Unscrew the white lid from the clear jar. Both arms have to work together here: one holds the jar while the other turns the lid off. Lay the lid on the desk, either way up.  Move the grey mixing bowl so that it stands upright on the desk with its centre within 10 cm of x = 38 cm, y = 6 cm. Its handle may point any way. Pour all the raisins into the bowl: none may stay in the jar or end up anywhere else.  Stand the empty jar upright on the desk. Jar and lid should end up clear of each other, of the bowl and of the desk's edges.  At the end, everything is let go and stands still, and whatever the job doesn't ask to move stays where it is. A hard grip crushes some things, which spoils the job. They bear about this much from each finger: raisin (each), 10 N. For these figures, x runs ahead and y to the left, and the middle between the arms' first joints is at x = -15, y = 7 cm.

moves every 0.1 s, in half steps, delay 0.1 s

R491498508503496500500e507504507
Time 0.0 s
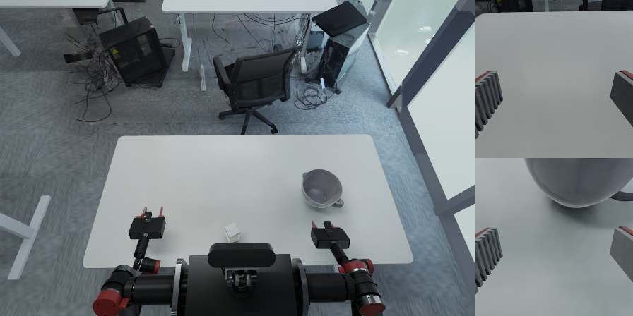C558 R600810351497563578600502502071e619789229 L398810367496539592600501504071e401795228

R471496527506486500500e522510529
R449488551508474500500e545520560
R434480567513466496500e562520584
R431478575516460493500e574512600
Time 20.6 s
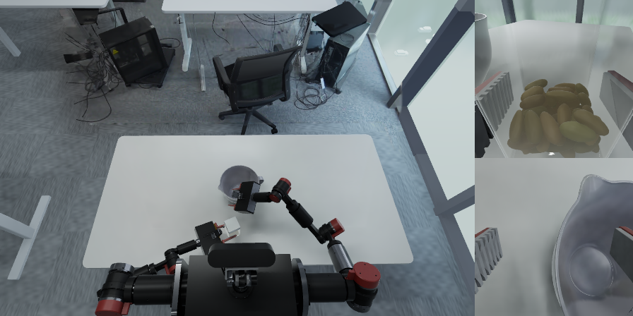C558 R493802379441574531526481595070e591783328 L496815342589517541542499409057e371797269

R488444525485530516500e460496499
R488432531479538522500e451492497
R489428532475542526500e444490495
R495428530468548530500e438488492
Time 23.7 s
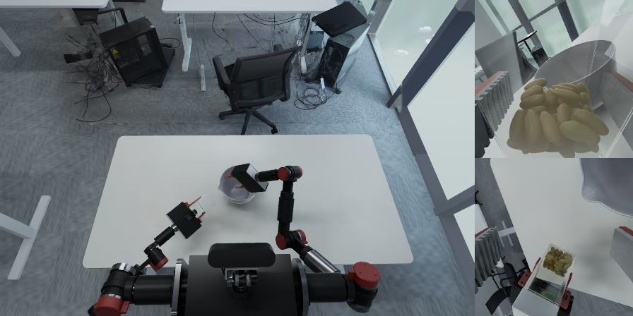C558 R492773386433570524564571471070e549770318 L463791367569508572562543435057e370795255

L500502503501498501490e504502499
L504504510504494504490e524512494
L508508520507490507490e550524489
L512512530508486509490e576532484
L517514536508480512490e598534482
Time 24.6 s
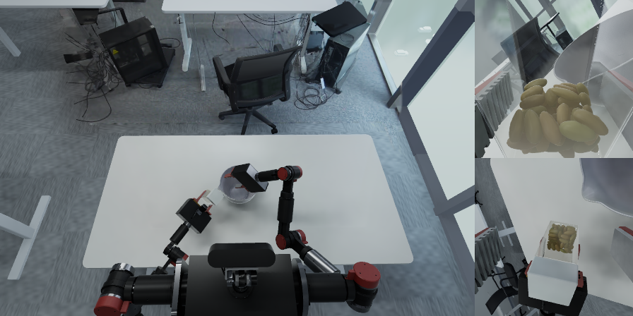C558 R492773386433570524564571471070e549770318 L468796379550510586567559455057e402803251

L522494545501476516490e636492502
L518490540498478515490e624482507
L514486536497480511490e607476509
L512486530498484510490e589476510
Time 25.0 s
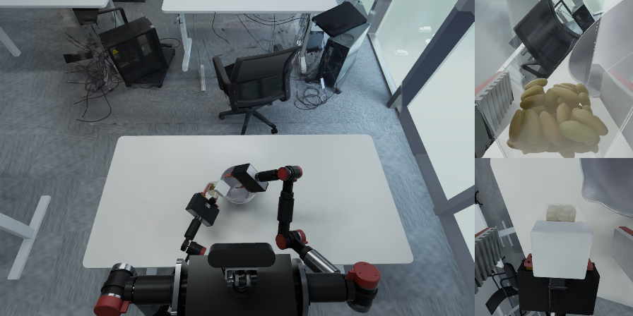C558 R492773386433570524564571471070e549770318 L472795388532515593566567466057e429802251

L509488522497488508490e565478508
L505492512498494504490e538486506
L501496504e513494502
hold
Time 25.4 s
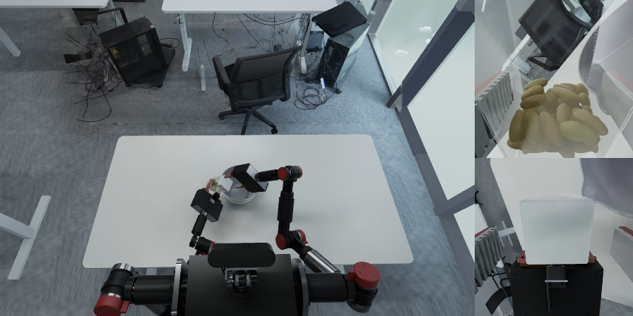C558 R492773386433570524564571471070e549770318 L474793391525517595565570470057e441798253

hold
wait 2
R494506500
R489512500
R486514499
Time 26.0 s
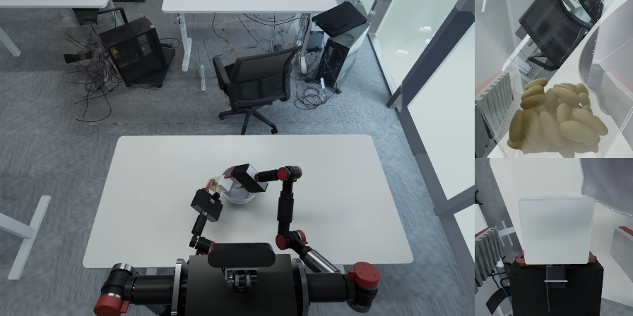C558 R491774385433570524563571471070e549770318 L474793391525517595565570470057e442798253

R487512498
R490510498e514510503
R492510500e518512508
R496508501
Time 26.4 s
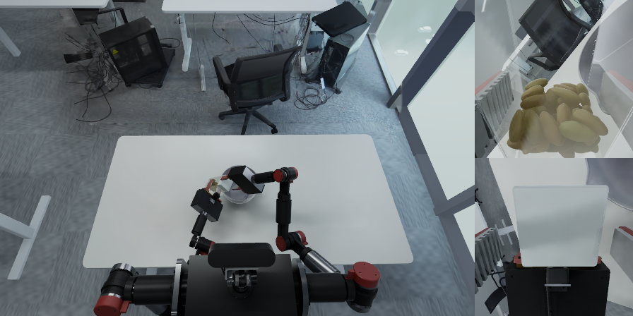C558 R488776385432570524564572471070e549772317 L474793391525517595565570470057e442798253

R496506501
R493506501
R493506501
R494506503
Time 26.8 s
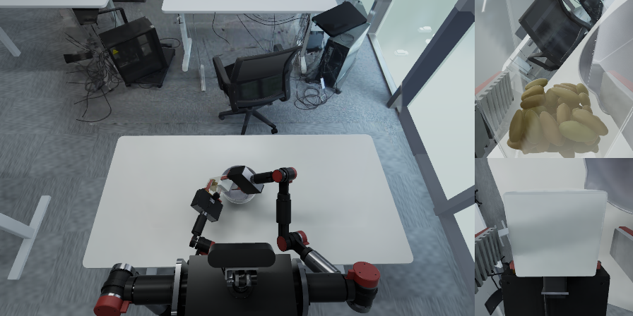C558 R488778385433570524564571471070e550773317 L474793391525517595565570470057e442798253

R496506501e514506509
R496504501e514506509
R497504503
R496504501
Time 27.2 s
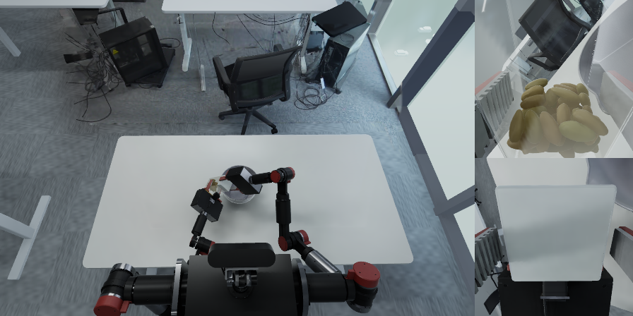C558 R486779385432570523564571471070e552774317 L474793391525517595565570470057e442798253

R496506501
R496506501
R496504501
R496504501
